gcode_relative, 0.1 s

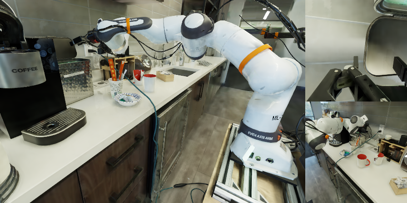R 964 127 295, 86 38 -34, -41 91 0, 60. Camera 80 646 351, 49 -78 -40, -83 -55 5

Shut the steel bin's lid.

G91 G1 X3.8 Y0.6 Z-1.6 A0.1 B-0.1 C0.1 S60.3
